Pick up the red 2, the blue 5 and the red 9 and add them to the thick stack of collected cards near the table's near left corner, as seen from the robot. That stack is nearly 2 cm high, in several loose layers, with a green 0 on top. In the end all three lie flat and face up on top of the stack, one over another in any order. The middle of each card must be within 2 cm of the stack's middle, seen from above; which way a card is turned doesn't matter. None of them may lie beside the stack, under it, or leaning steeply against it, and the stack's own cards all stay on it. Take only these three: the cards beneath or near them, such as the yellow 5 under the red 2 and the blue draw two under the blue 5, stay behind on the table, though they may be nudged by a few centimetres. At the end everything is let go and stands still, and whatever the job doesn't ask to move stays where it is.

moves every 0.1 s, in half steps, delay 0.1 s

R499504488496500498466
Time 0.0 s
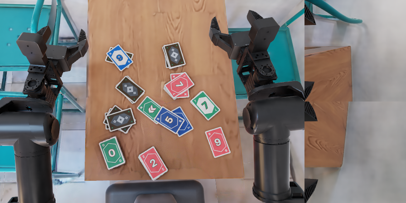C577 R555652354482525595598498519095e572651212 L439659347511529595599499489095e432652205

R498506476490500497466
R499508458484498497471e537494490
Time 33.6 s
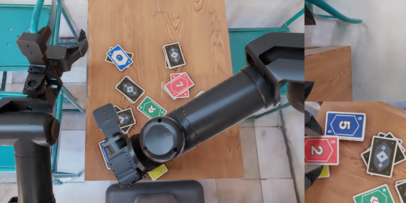C577 R486677251500600500589500545053e563590279 L439659347511529595599499489095e432652205

R459502511500506500500e472524496
R468506506500504500500e480528493
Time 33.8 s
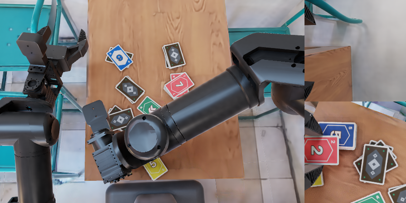C577 R480677253500600500591500543053e558591279 L439659347511529595599499489095e432652205

R464512504498506500500
R464510504500506500500
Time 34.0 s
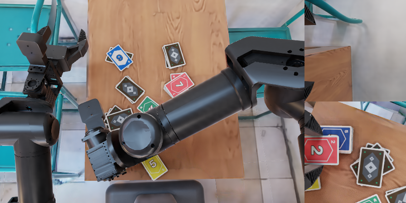C577 R477678253500600500591500541053e556593278 L439659347511529595599499489095e432652205

R472508506
R480512503
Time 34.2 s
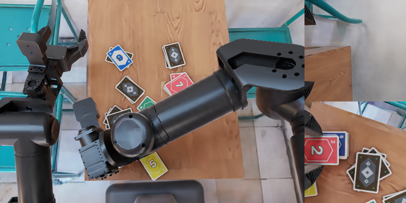C577 R474678254500600500592500539053e553595278 L439659347511529595599499489095e432652205

R488514503498502500500e496522494
R490516501e497524492
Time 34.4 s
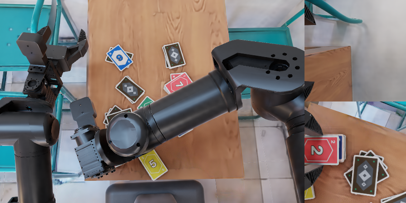C577 R472679254500600500592500539053e551596277 L439659347511529595599499489095e432652205

R492516499
R492510501
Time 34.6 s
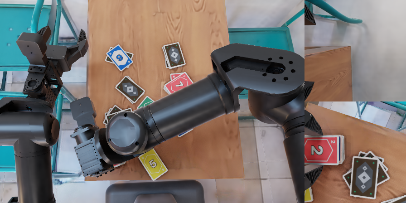C577 R471681255500600499592500538053e551598277 L439659347511529595599499489095e432652205

R496512498
R498516498
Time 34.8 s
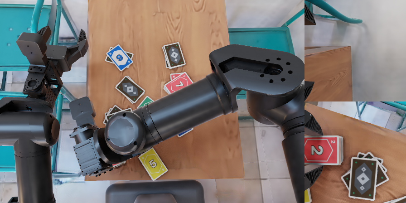C577 R471682255500600500593500538053e551598276 L439659347511529595599499489095e432652205

R500512496
R498506496
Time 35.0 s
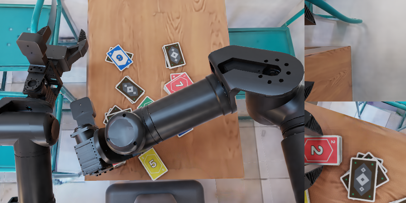C577 R471683255500600499593500538053e550599276 L439659347511529595599499489095e432652205

R498502496
hold
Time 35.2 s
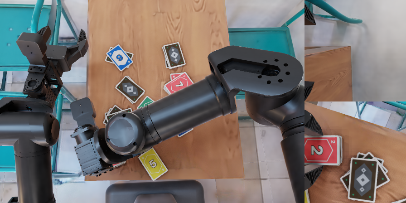C577 R471683255500600499592500538053e550599276 L439659347511529595599499489095e432652205

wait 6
R500500500500500500514
R500500500500502500508
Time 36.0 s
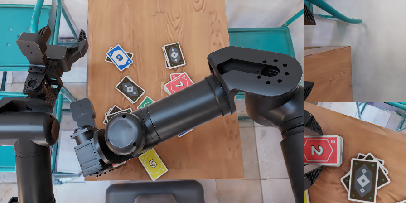C577 R471683254500600499592500538054e550599276 L439659347511529595599499489095e432652205

R500500500500502500505
hold
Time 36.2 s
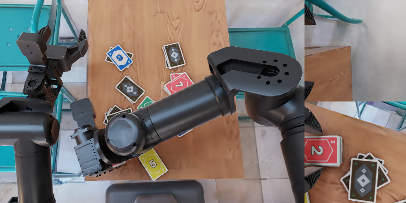C577 R471683254500600499593500538061e550599276 L439659347511529595599499489095e432652205

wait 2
R500488502
R500476502
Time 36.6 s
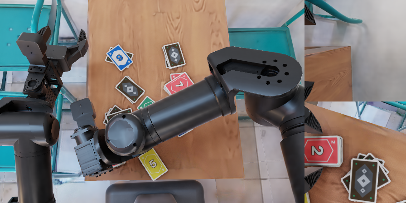C577 R471683254500600499593500538061e550599276 L439659347511529595599499489095e432652205

R504458504
R508448503
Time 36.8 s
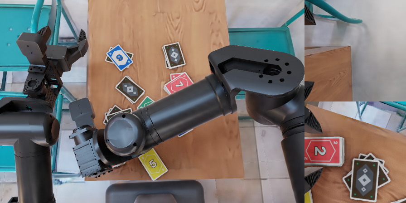C577 R471680254500600499593500538061e551598276 L439659347511529595599499489095e432652205

R512440503
R514436503
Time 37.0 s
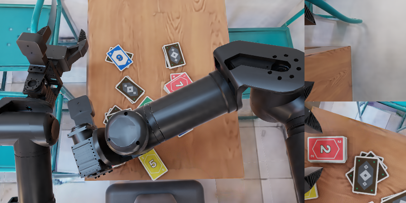C577 R472675254501600499593500538061e552596277 L439659347511529595599499489095e432652205

R512450505
R508466505
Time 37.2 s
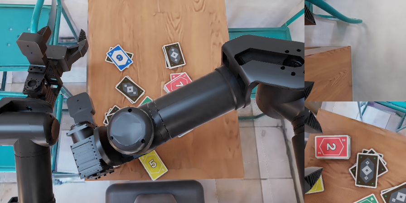C577 R473669254500600499593500538061e554593278 L439659347511529595599499489095e432652205

R506484504
R500494502
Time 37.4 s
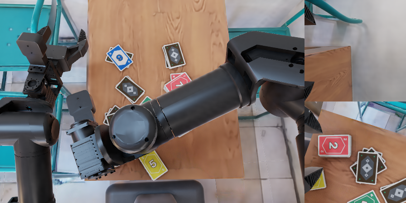C577 R474666254500600499593500538061e555592278 L439659347511529595599499489095e432652205

hold
hold
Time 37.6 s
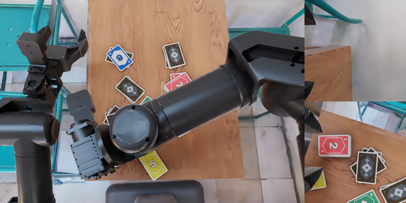C577 R474666254500600499593500538061e555592278 L439659347511529595599499489095e432652205

hold
hold
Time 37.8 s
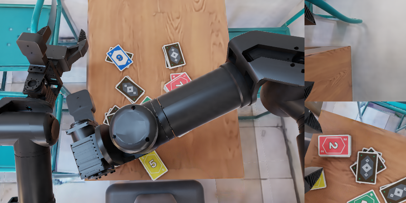C577 R474666254500600499593500538061e555592278 L439659347511529595599499489095e432652205

hold
hold
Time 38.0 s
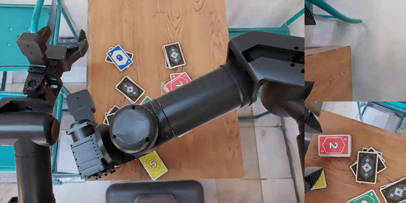C577 R474666254500600499593500538061e555592278 L439659347511529595599499489095e432652205

hold
hold
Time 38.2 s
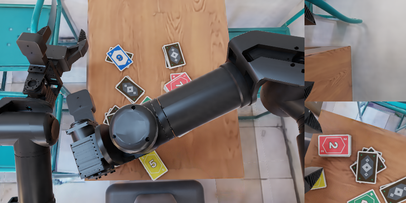C577 R474666254500600499593500537061e555592278 L439659347511529595599499489095e432652205

hold
hold
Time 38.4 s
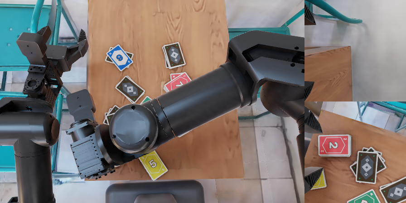C577 R474666254500600499593500537061e555592278 L439659347511529595599499489095e432652205

hold
hold
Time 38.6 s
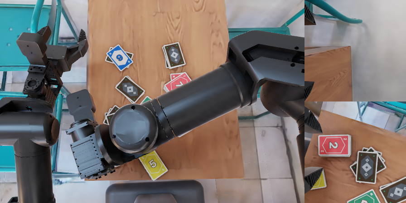C577 R474666254500600499593500537061e555592278 L439659347511529595599499489095e432652205

done
